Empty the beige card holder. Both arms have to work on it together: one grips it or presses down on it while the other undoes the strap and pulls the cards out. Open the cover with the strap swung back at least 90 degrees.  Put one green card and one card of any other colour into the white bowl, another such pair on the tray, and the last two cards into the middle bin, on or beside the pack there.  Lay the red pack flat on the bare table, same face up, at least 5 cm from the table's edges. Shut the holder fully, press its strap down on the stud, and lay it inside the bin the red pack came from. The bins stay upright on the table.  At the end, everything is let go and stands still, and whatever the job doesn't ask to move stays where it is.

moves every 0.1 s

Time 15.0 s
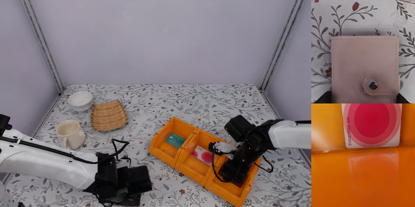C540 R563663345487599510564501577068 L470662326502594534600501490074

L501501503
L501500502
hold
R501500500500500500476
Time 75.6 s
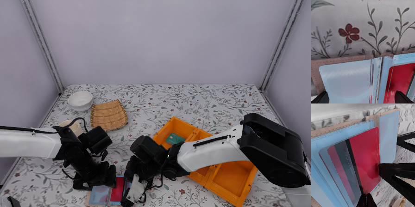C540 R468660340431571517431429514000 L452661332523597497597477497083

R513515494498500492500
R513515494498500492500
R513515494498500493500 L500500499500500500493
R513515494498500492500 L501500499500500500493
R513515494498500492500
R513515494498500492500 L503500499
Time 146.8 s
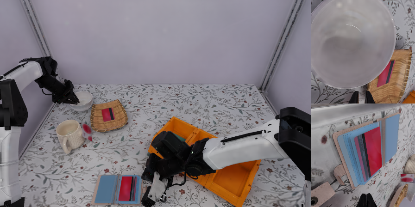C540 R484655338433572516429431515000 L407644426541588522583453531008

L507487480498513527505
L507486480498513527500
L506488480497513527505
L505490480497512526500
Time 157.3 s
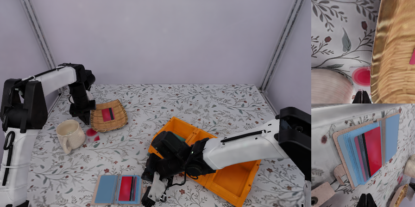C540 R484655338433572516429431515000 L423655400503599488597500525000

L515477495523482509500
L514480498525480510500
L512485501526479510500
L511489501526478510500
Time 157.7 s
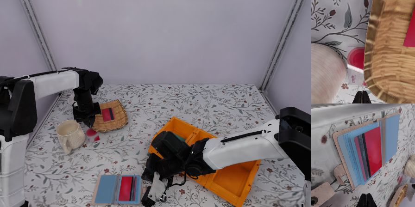C540 R484655338433572516429431515000 L428652394492600503592506538000

L510492500526478510500
L509491499527477510500
L505494499527477509500
L501497498527478509500
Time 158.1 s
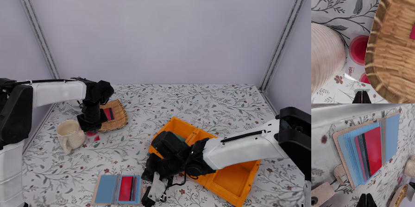C540 R484655338433572516429431515000 L432654388479596516585510553000

L494507497525479508500
L490513497525480507500
L488514504521484505500
L489511511519488502500
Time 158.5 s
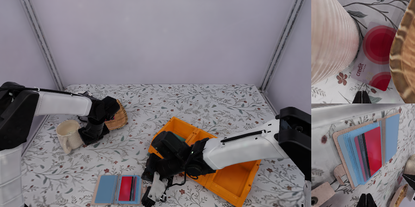C540 R484655338433572516429431515000 L430662382467591524576510564000

L493505518516492500500
L495506517513494499500
L495507512510496500500
L494510508507496500500
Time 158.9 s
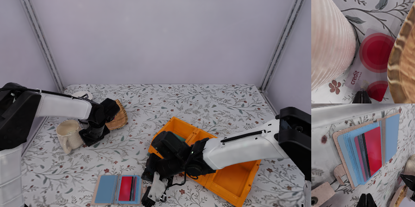C540 R484655338433572516429431515000 L430664385467589531574504567000

L494509505505497501500
L494506505505497501500
L498505498504497501500
L502506491504497501500
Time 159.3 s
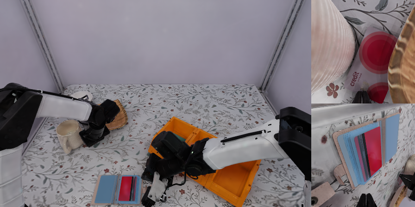C540 R484655338433572516429431515000 L429664385467589533573502568000

L506506484503497501500
L508506479502497500500
L512505475
L514506472499498497500
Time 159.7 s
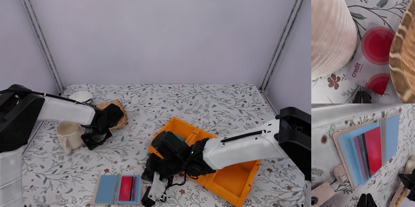C540 R484655338433572516429431515000 L432664383464586537572501569000

L516506471498498497500
L516506470497498497500
L517506469497498497500
L517506468497498497500
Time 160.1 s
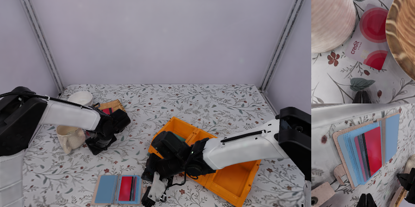C540 R484655338433572516429431515000 L437664377464585538573500568000

L516507467496498497500
L516507468496497497500
L509507474496497498500
L504507480496497498500
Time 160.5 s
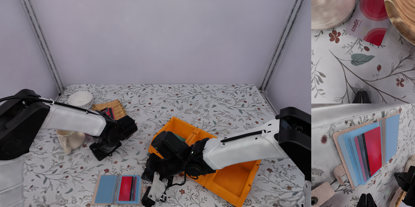C540 R484655338433572516429431515000 L442664372464585539573499568000

L499497487496497498500
L497487491495498498500
L496480494492500496507
L497473498491503494507
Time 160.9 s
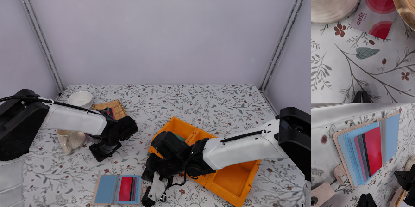C540 R484655338433572516429431515000 L443663369465587534573503568002

L498470505489508490512
L495471509487511488509
L494478509483514486525
L496485508482516486520
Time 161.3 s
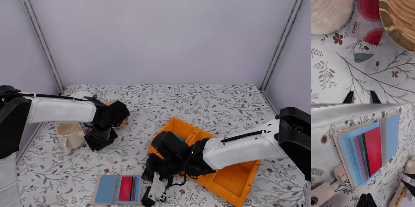C540 R484655338433572516429431515000 L441657373476594524578504563025

L500490504486514489512
L502491503487514489520
L502493503487514489520
L500494505488512489512
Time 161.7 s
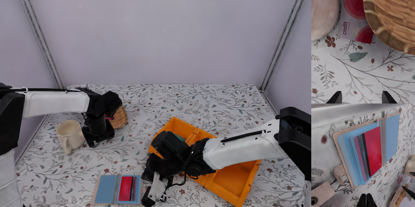C540 R484655338433572516429431515000 L441654374488598513585503552050

L498496507487512490520
L498500504486512490519
L499500503486513490512
L499499501490509492500
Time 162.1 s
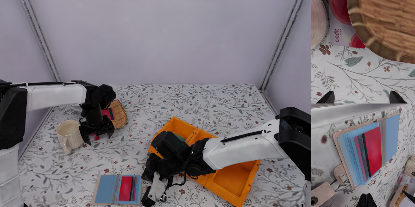C540 R484655338433572516429431515000 L440654377497600503590502544069

L500499498493506495500
L501499497496504497500
L501499498498502497500
hold
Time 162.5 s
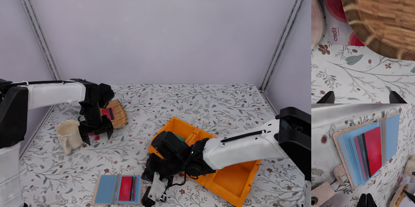C540 R484655338433572516429431515000 L440654376499600498592502540069

hold
hold
L499499502
L499499502
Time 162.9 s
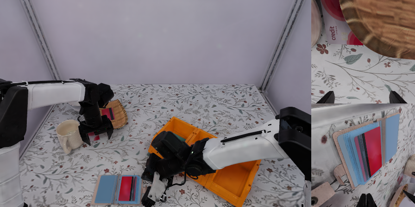C540 R484655338433572516429431515000 L441654376500600497592501539069

hold
hold
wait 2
L497501503507498504495
L493502506513496507495
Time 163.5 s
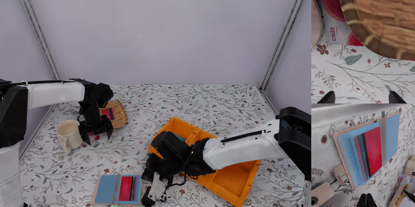C540 R484655338433572516429431515000 L440655376500600498592501540066

L489503508519494511494
L488499510523493513494
L490495516527493513494
L491495518528492513494
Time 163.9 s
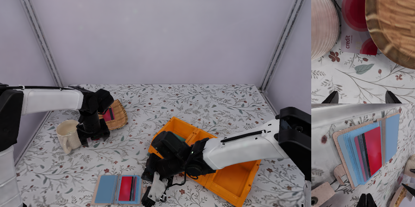C540 R484655338433572516429431515000 L436657376489599512590505544058

L489496519529491513494
L488496519529491514494
L487496520529491513494
L487494522529491513494
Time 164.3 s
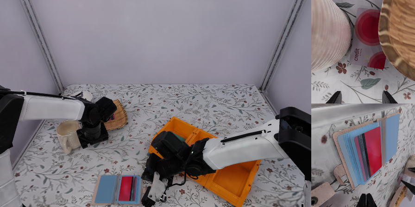C540 R484655338433572516429431515000 L432659379476592530586507550050

L486496525527492511494
L486498528525493510494
L490497523520495507494
L491501520516496506494
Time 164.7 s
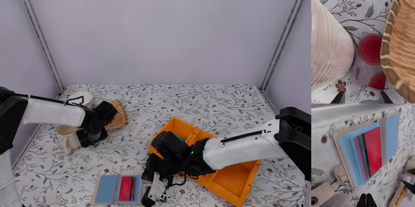C540 R484655338433572516429431515000 L429659384468584545584503554041

L491505517513496506494
L490509515511496507494
L490508512509497506494
L491507508507497505494
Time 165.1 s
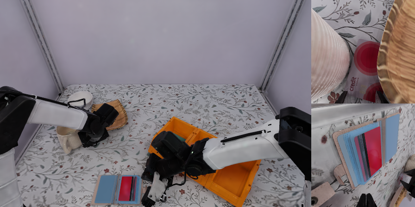C540 R484655338433572516429431515000 L429662387466580549583501556033

L492506506506498504494
L493507504505498504494
L493510502504498504494
L493510501504498505494
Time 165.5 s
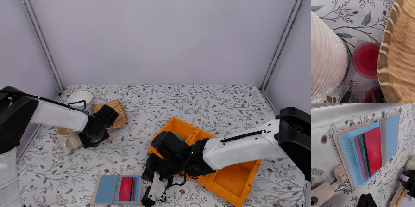C540 R484655338433572516429431515000 L428663388466579551583500556024

L493509501504498504494
L494508501503498504494
L495507500502499504494
L495507499502499503494
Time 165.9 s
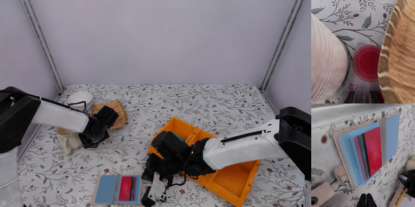C540 R484655338433572516429431515000 L428664389464577552582500557016

L495507498501499503494
L496508498501499503495
L496508498501499503495
L496507497500499502495
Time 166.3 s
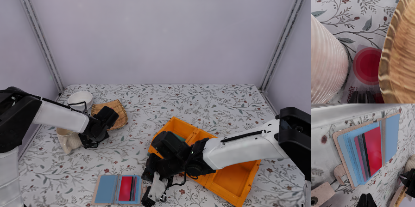C540 R484655338433572516429431515000 L427664390463575554582500557007

L498507496499500501495
L499507495498500501495
L500507495
L500507495497501500500
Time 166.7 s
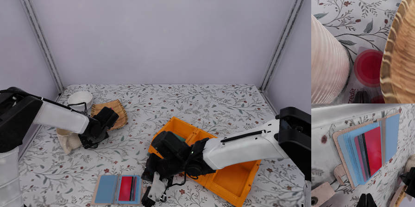C540 R484655338433572516429431515000 L427664390462574555582500558000

L500507494497501500500
L501507494497501500500
L502507491496501500507
L504507488496501500500
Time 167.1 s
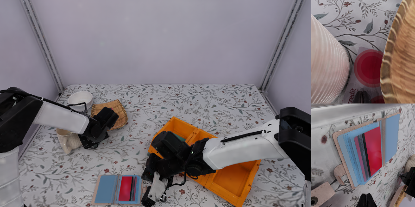C540 R484655338433572516429431515000 L427664390462574555582499558000

L505507485496501500500
L506507483496501500500
L505507484496500499500
L506506482495500499500
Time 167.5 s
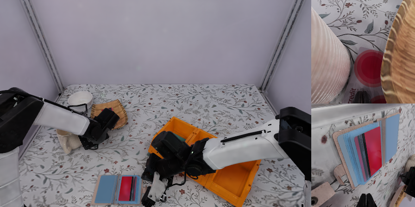C540 R484655338433572516429431515000 L427664389460572556581499559000

L507506481495501499500
L507506481494501499500
L506506482494502499500
L505506484493502499500
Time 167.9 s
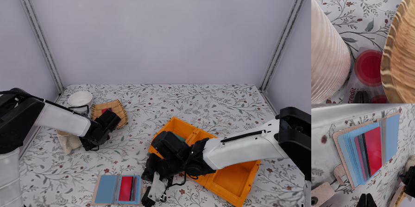C540 R484655338433572516429431515000 L427664388460572557581498559000

L504506484493502499500
L504506484493502499500
L504506484493502499500
L504506485493502499500
L503506486493502499500
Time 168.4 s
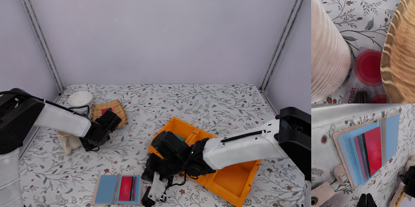C540 R484655338433572516429431515000 L428664388460572557581498559000

L502506487493501499500
L502506487493502499500
L506506481493502499500
L510506476493502499500
L514506471493502499500
L515507469493501499500
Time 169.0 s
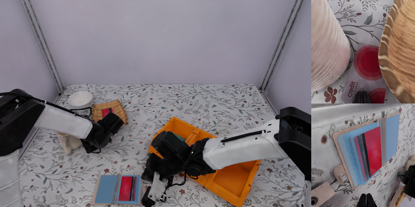C540 R484655338433572516429431515000 L431664385460572557581498558000

L514507468494501499500
L513507469494500499500
L513506470494500499500
L513506470493499499500
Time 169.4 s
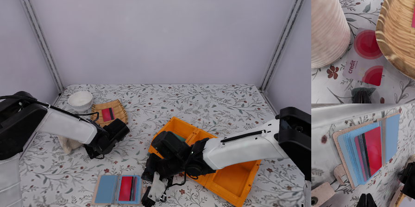C540 R484655338433572516429431515000 L435664379460571558582499558000

L514506470493499498500
L516506470493499498500
L517506471493500498500
L518506472494500497500
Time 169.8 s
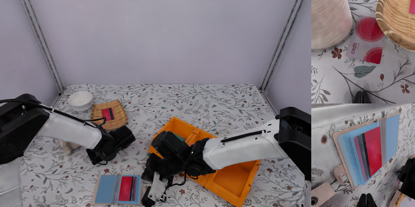C540 R484655338433572516429431515000 L439664373460571558582500557000

L513506479494499497500
L508506485494499497500
L503497493494499497500
L501487498494499498500
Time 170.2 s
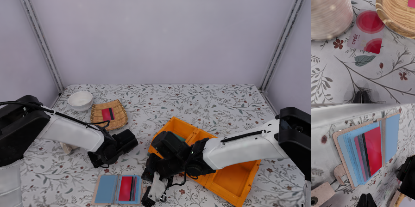C540 R484655338433572516429431515000 L441664370460572557582500557000

L500481500491501496514
L501475503489503494506
L499473507485505491506
L500470512483506489500
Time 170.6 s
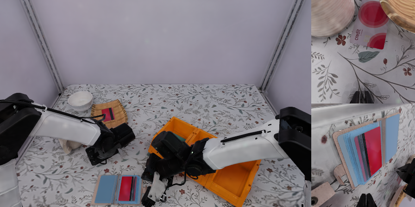C540 R484655338433572516429431515000 L440662369465581546583504556007

L502472514482508487518
L504476512480510486514
L504481509479512486525
L505482509479512485517
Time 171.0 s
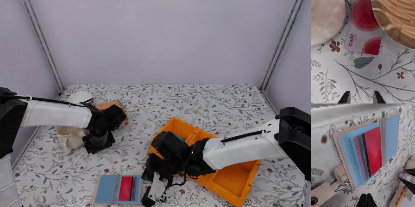C540 R484655338433572516429431515000 L439659372478593529586504551033

L505484507485510489510
L505487506485510489516
L504491505483510489516
L502492505486508492510
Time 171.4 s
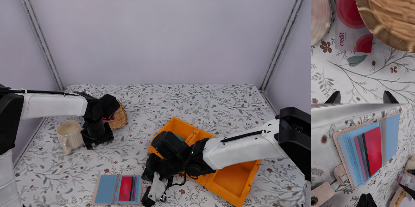C540 R484655338433572516429431515000 L440658374490598514590503544054

L501490508485508490516
L502489507483509489516
L503489506487508491510
L501490505492506494500
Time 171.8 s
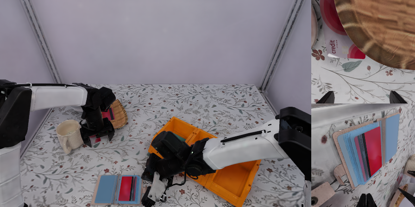C540 R484655338433572516429431515000 L440658377498600500592502540070

L500490498496505497500
L501489500499503498500
L501489504
L501489506
